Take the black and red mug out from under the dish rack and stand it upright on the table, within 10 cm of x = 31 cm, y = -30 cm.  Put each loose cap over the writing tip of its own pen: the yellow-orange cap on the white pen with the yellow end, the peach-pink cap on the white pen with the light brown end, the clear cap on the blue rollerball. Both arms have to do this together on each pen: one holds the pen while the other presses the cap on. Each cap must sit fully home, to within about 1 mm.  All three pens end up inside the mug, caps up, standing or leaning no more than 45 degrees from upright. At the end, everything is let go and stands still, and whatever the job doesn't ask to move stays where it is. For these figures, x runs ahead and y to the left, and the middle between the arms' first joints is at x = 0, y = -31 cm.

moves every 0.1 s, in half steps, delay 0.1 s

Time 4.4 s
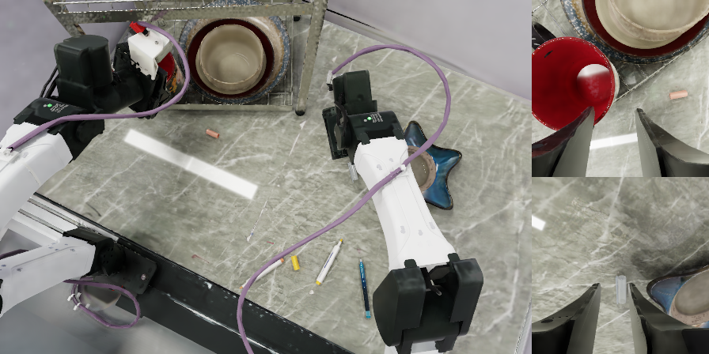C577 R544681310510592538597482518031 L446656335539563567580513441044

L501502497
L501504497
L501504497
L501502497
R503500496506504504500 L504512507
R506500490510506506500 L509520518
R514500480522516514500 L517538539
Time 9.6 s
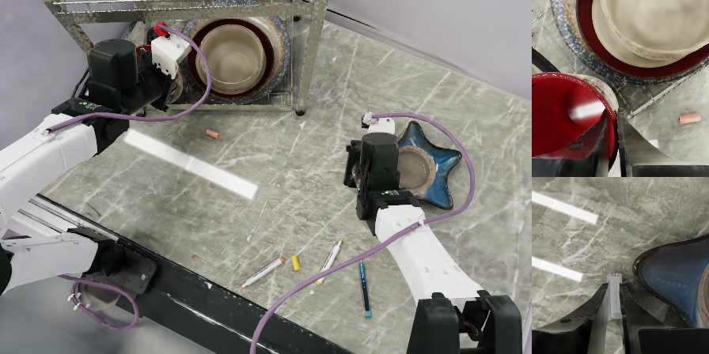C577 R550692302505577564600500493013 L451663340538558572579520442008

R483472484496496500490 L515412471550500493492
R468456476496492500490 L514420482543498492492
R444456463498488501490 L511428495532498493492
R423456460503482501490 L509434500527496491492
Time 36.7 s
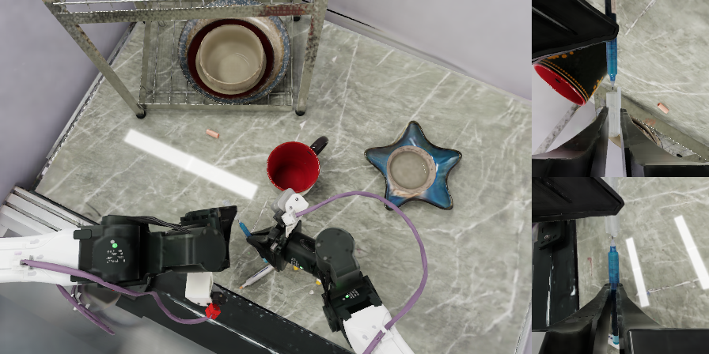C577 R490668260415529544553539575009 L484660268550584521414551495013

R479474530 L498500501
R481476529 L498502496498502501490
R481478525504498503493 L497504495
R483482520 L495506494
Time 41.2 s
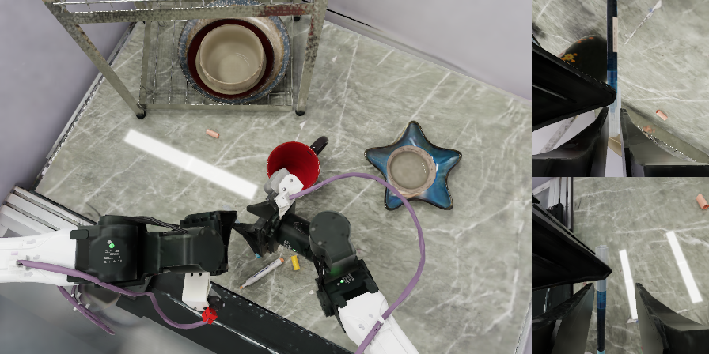C577 R487659269415524547553534578045 L484660265551585515415552495013

R524520462485494496500 L497504512506496504490
R542510453485494496500 L497504512506496504490
R557516430488484493500 L497502512506496504490
R570526406489478487500 L497502512506496504490
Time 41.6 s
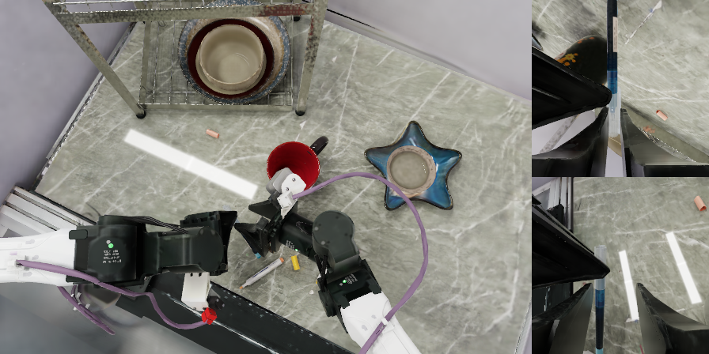C577 R489657269415522548553532578046 L484660265551585514415552495013

R562570376485464478500 L497498517510494502490
R542622372465464475500 L495490522513492500490
R524654381446470475500 L496488524514492497490
R515652395438478479500 L495490522513492498490
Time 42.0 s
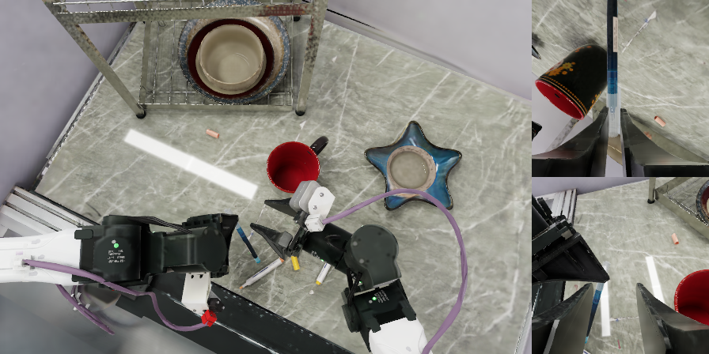C577 R496644267413513547549513586046 L485662264549586512414550495013

R514642402438482483500 L496490520511492499490
R516638405438486483500 L496490515508494498490
R515634408439486485500 L498492510505496497490
R516628414441488484500 L500494504
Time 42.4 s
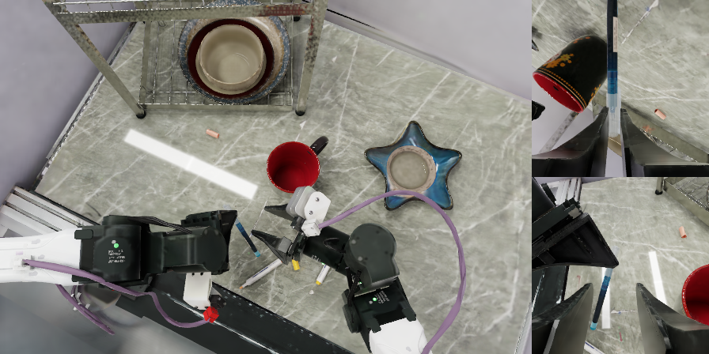C577 R496648264411516543546514588046 L484661266549586517414550495013

R526620403451482482500 L501496502
R528604406461480479500 L500498500
R535596398471472476500 L507478505505496502490
R538580395481466476500 L511458514512492505490
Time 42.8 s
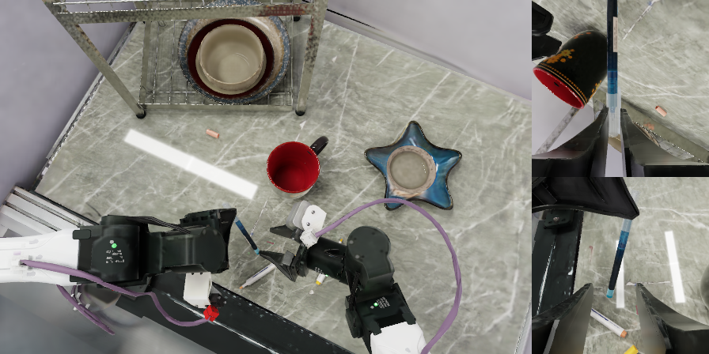C577 R499660256410527535540521589046 L484660267549585519414551495013

R535570398484468477500 L515450517512492505490
R534574392482468477500 L521430525517488507490
R532574388481468478500 L517426530520484510490
R535574385481466478500 L518418533525482515490
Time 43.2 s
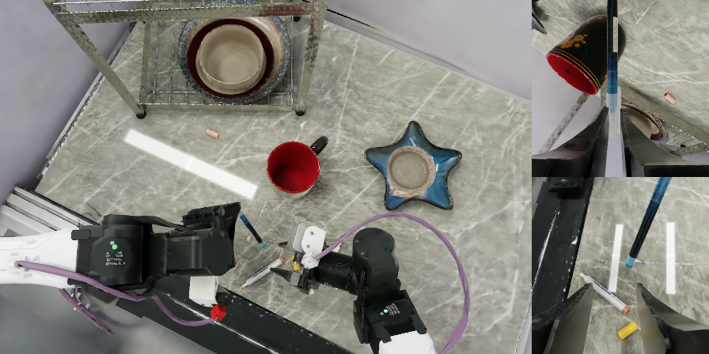C577 R503665248409534524530512595046 L487652269548584526414550496013

R529564399478474482500 L511436528520484513490
R529560395478472482500 L506436530520482514490
R529558390478472482500 L501434533521482516490
R534558383478470482500 L509420536526480516490
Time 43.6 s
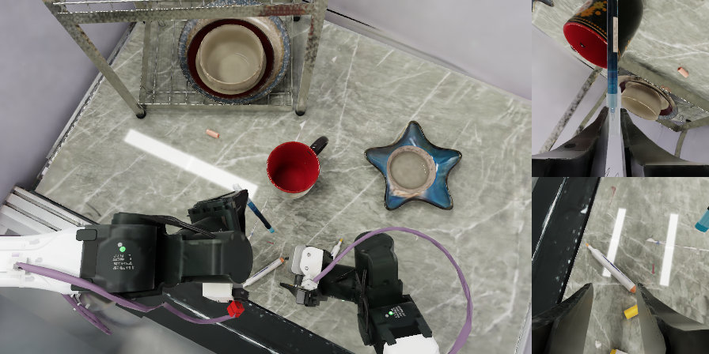C577 R507671241410541515519505598046 L491641273542583537412547495013

R528548393475474485500 L508436530522484514490
R523544397474478488500 L510444539526482516490
R521538401472480489500 L513450549528480520490
R519534406472482489500 L518448551529482519490
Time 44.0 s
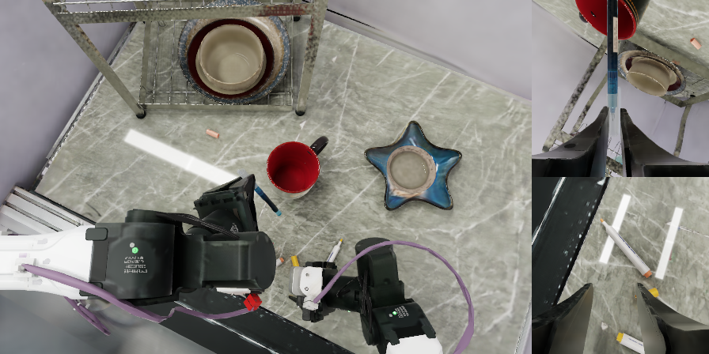C577 R510676235412547508508500600046 L494631277536580549410544495013

R517528416470488493500 L525470561528482517490
R512524425468494493500 L520490564526482516490
R511520432466498494500 L521502565525484515490
R508518434464498495500 L522502558522488514490
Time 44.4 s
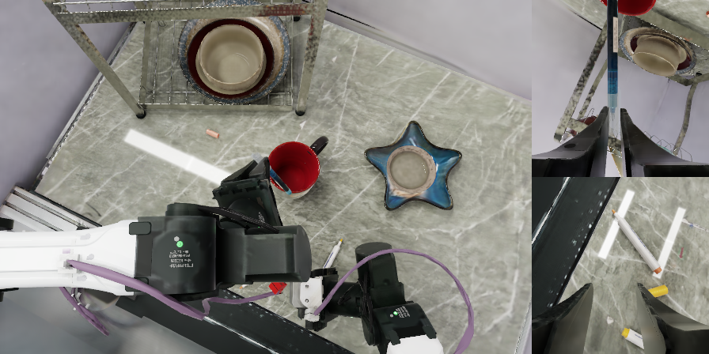C577 R511678232413549504503497600046 L500628284527576560408538493013

R509518436464498495500 L521496548520492508490
R507516437464500495500 L521494539517494503490
R507516441467500496500 L516496532514494502490
R508514447470500497500 L514500529512496501490
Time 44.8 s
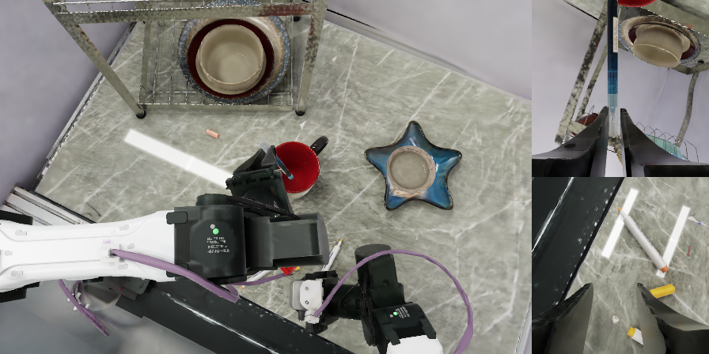C577 R512679230413549502502500600046 L502630288521573565407535492013

R506508457474500497500 L511506528511496504490
R504504467479500497500 L510512526509496505490
R503502474484500499500 L507514523507496505490
R501500484490500498500 L503520521506496508490
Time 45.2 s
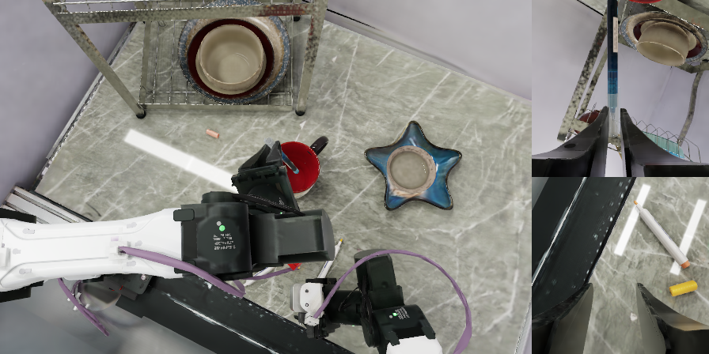C577 R512680225414550497502509600046 L504630290522570567407537492013

R500500491 L501520520506496508490
L498516519506496508490
L497512517505496506490
L497510517505498506490
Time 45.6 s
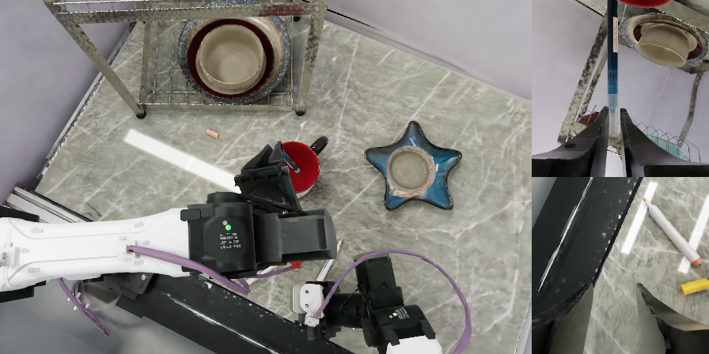C577 R513680223414551495502512599046 L505632290522570568407536492013

L497508517505498506490
L497508517505498506490
R500498504 L498504514505496506490
R500498504 L499504507
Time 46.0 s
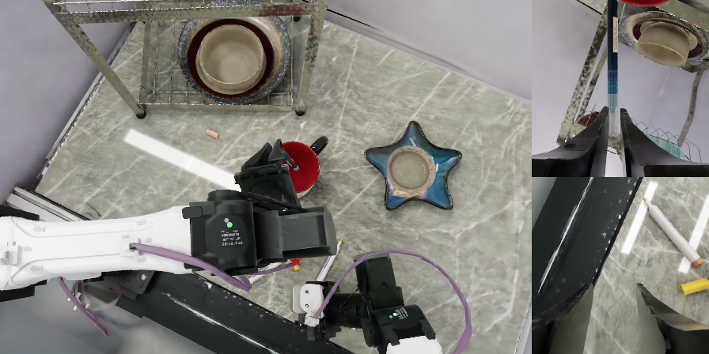C577 R513680223414551495502512599046 L504633292520569569407535492013

L499504503
hold
L497494499
L497494499
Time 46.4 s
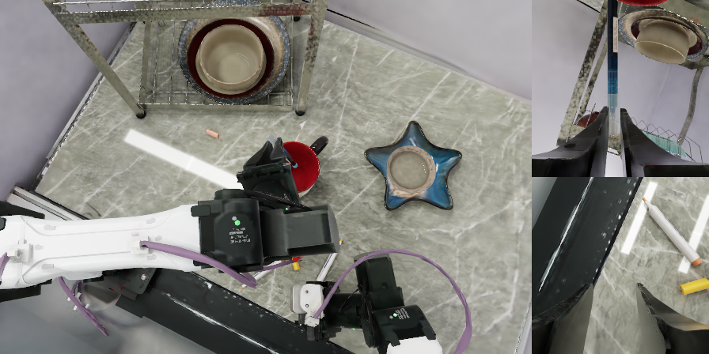C577 R513680223414551496502512599046 L505634293518569570406533492013

L497494499
L497496499
L499496498
L499494498
L499494498
L500494500
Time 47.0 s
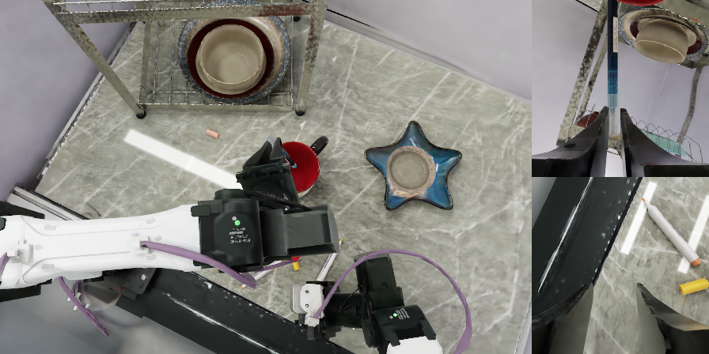C577 R513680224414551496502512599046 L504634293518569570406533492013

L502494499
L502494499
L506502499496502497490
L508510498
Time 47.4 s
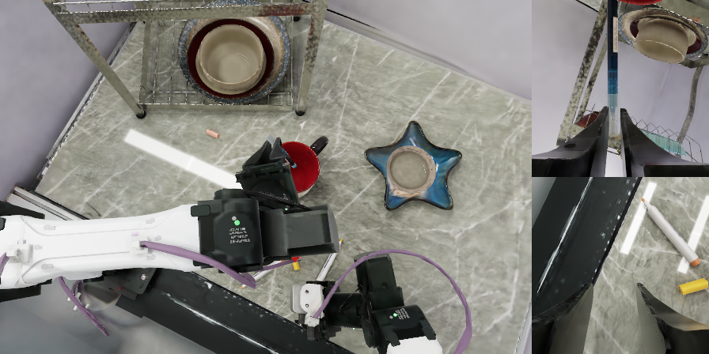C577 R513680224414551496502512599046 L504634293518569570406533492013

L516528497493502499490
L523544498489504501490
L530568497487504504490
L535590499485504510490
R500500500500500500484 L533606499484502517490
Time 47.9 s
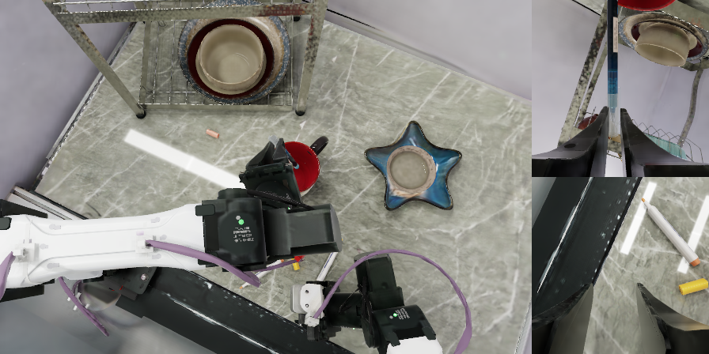C577 R513680224414551496502512599046 L506636293518570569406533491013

R500500500500500500484 L531616500483502520490
R501500502500500500488 L529616499482502522490
L527612500483502520490
L526604498483502520490
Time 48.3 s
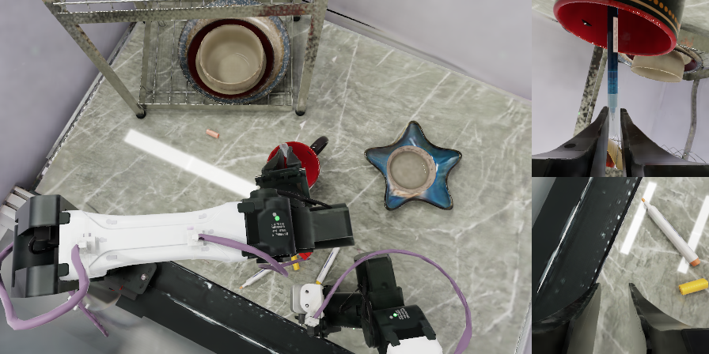C577 R513680224414551496502512599031 L510650294510575566403522490013

L527594500483502515490
L523570498487502509490
L517550498489502505490
L512532497490502503514
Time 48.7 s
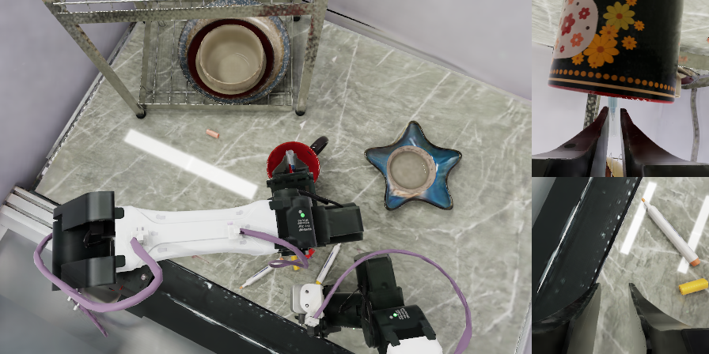C577 R513680224414551496502512599031 L512661294503578563402513489013

L509524496492504502512
L507522496492502502511
L505524496492502502500
L505524496492502502500
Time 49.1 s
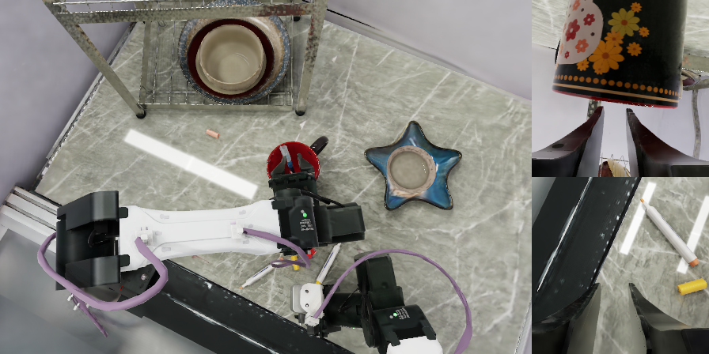C577 R513680224414551496502512599031 L513661294504578563402514489024

L505524496492502502500
L503524496492502502500
L501518497495502503500
L498500496
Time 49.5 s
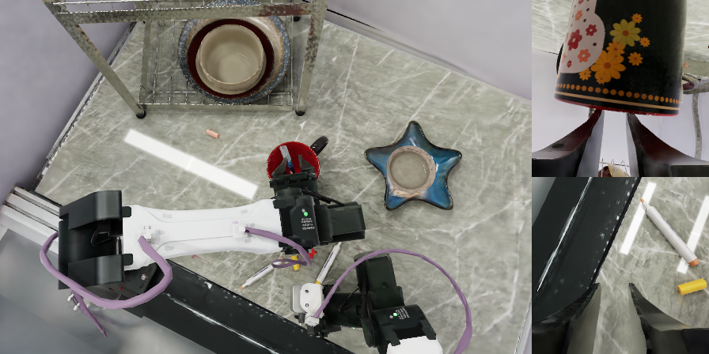C577 R513680224414551496502512599031 L514663294504580560401513489024

L496484495
L493452495503500505500
L489422492504500505500
L489428492504498505500
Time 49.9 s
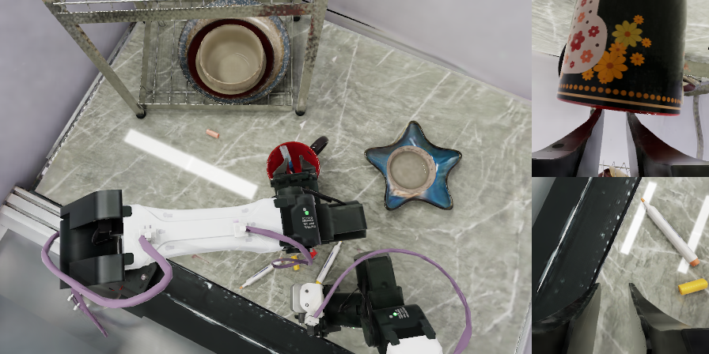C577 R513680224414551496502512599031 L514662294504580560401513489024

L472436498502496504500
L457442503496492502500
L441458516487484491500
L430464525476476478500
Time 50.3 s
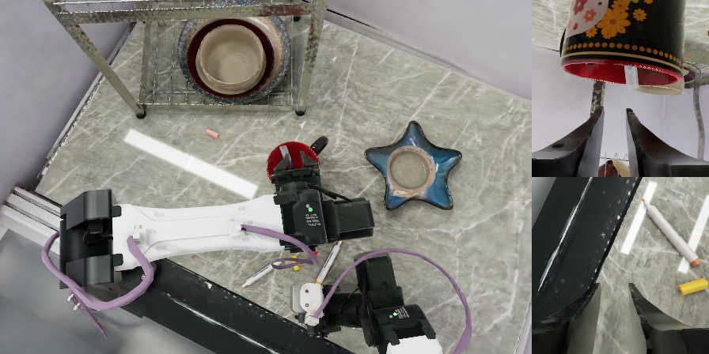C577 R513680224414551496502512599031 L513656294502581559401510489024

L420474537469470468500
L417492536465468466500
L426508527462470463500
L437516522461470461500
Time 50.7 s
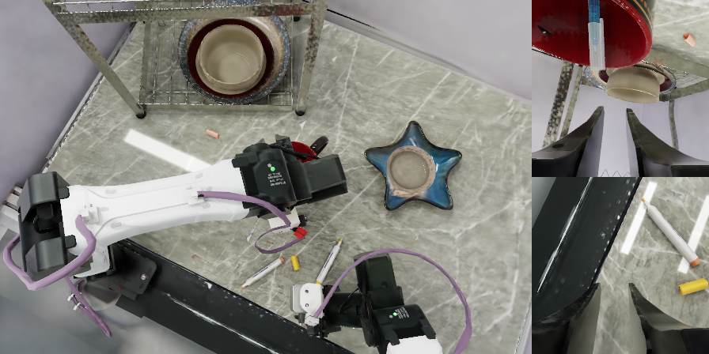C577 R513680224414551496502512599031 L501654301503588547405517473024

R493500504501494497500 L443520521460472459500
R486500507504488494500 L448518521460472459500
R471502519507476488500 L453526518460472459500
R460502524512466483500 L460534513460472459500
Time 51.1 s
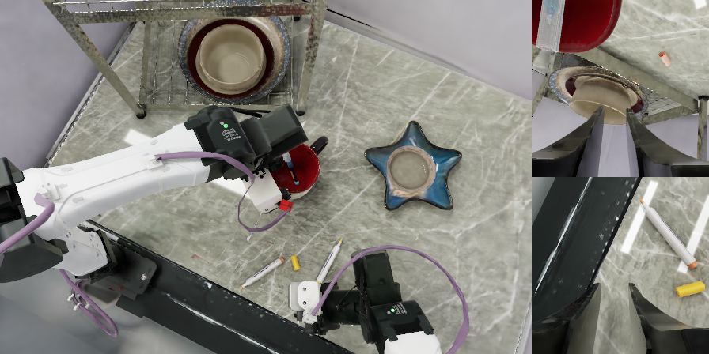C577 R511680225415552493499511599031 L490659308509595531414523454024

R455506526514458478500 L465542510459472458500
R458506527516456474500 L469544509461472457500
R459508525516456474500 L471542510461472457500
R462510523515456472500 L474538510463474456500
